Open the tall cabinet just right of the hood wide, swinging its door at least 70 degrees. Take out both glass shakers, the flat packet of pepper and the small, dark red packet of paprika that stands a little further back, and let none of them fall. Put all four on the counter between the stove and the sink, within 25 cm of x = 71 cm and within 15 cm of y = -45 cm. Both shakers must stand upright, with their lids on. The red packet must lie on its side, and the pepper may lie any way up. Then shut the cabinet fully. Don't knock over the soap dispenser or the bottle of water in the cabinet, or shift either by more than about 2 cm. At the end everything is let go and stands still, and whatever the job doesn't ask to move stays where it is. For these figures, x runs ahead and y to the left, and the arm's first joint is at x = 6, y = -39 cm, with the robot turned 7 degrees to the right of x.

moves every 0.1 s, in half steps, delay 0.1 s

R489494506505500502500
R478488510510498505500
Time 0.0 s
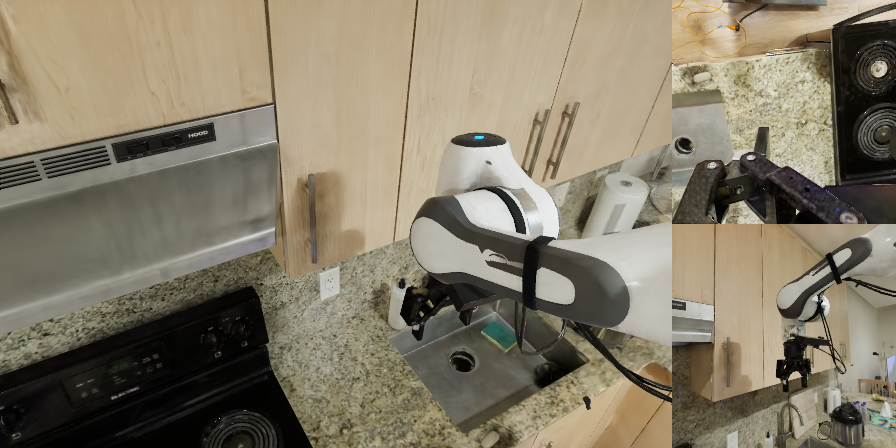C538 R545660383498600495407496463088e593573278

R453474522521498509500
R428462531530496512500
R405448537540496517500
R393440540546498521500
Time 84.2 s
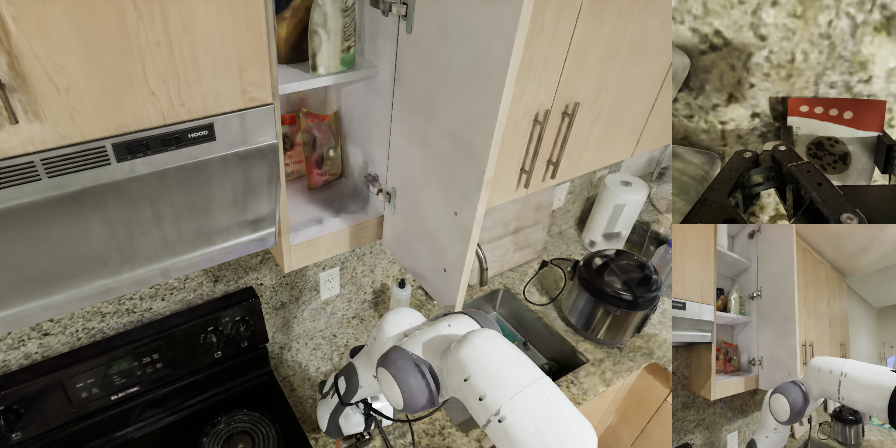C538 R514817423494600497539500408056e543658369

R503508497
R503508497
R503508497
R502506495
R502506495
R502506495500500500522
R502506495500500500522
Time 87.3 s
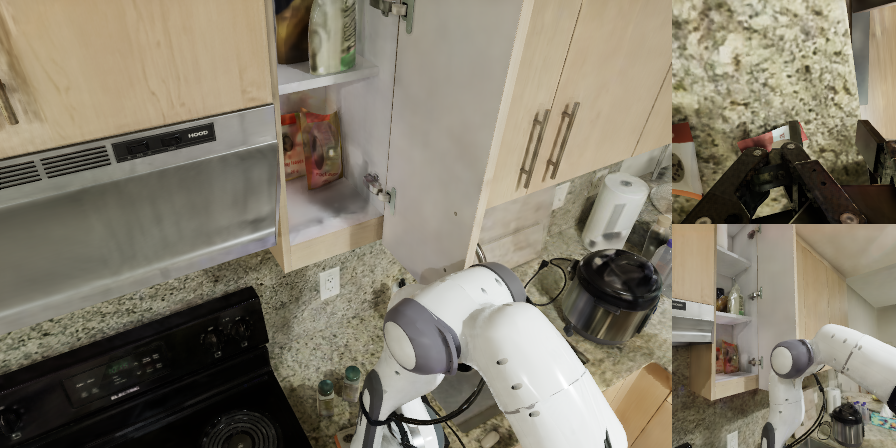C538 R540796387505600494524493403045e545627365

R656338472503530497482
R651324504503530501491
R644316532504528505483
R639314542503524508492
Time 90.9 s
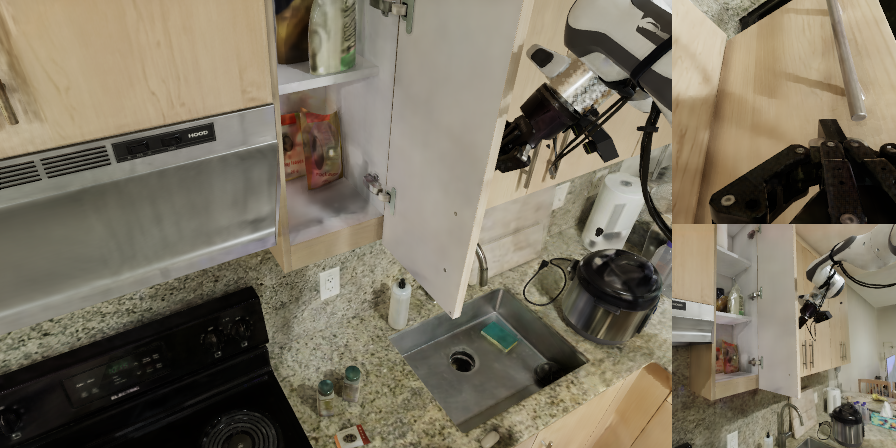C538 R559607423439579505490499400000e592570301

R497490510
R500494504
R502496499
R503498497
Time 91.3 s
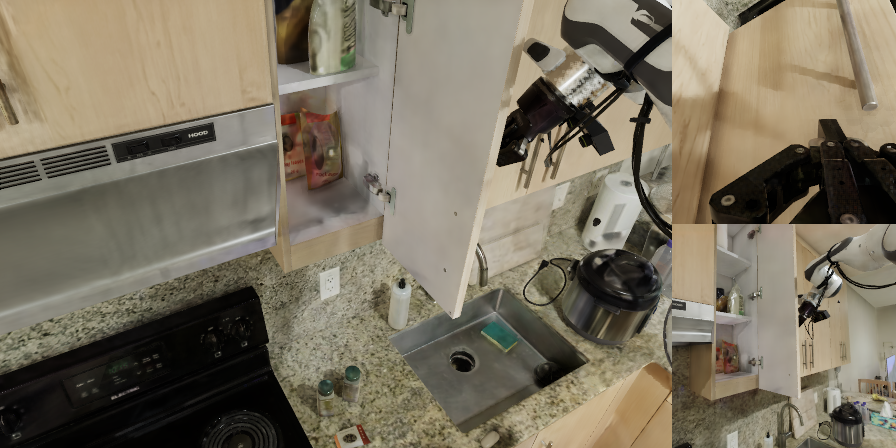C538 R558605424439579505492500400000e591570304

R502500495
R500500496
R500500496
R499500496
R499500496
R499500496
R499500496
R499500496
R488500490500502500500
R477500483500504500500
R454502472500510500500
R434504465500518500500
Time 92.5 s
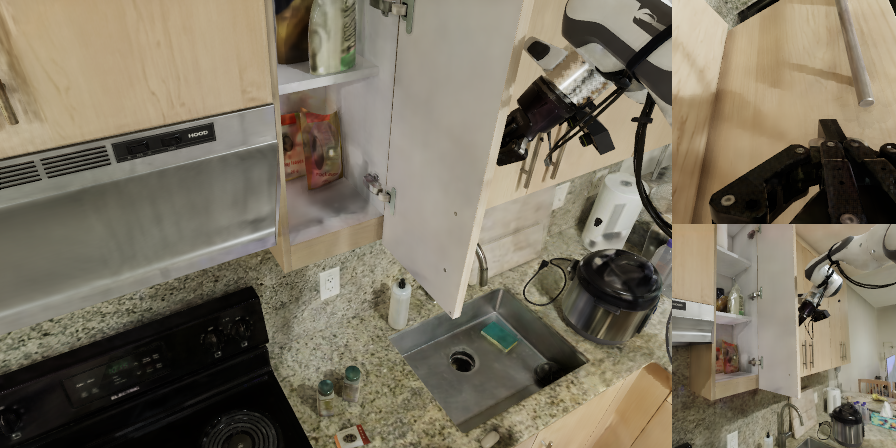C538 R557604423439579504493500400000e591570302

R416504463500530500500
R407506462501540497500
R392508461501548497500
R385508466501554497500
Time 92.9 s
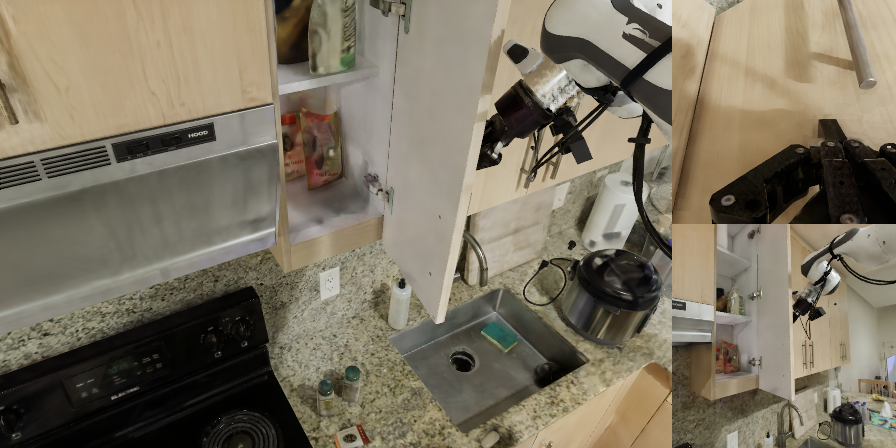C538 R543604419439578512478499402000e592571293

R385510477503558497500
R387512489503560497500
R394514507503560497500
R398514523503560497500
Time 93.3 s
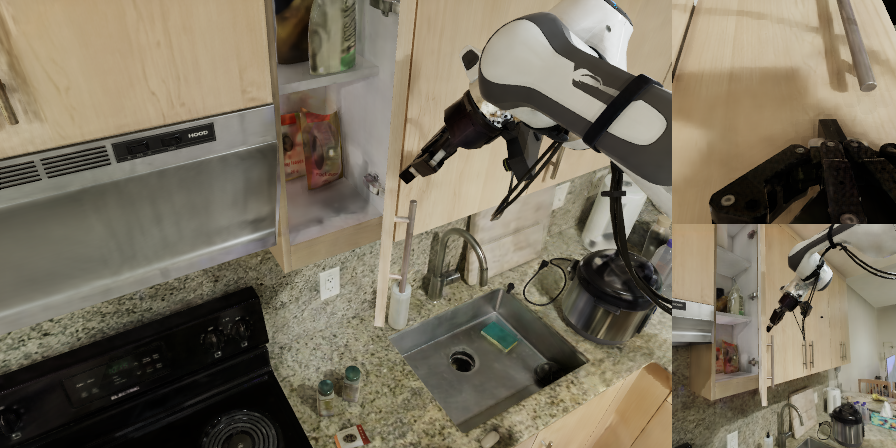C538 R526603416444578526456498410000e591572284

R405512542503560497500
R408510557501562497500
R416510574501560497500
R419508586501556497500
